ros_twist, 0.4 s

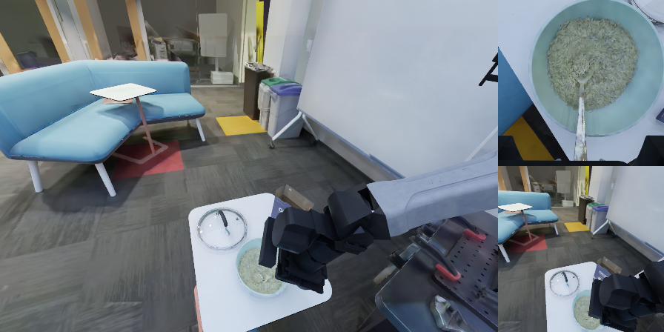R 308 377 101, 22 8 -97, 72 -68 11, 40. Camera 223 640 567, 66 -48 -58, -53 -84 9

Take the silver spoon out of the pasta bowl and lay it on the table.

twist: {linear: {x: -0.001, y: -0.001, z: -0.002}, angular: {x: 0.00, y: 0.00, z: 0.00}}
gripper: {position: 0.040}
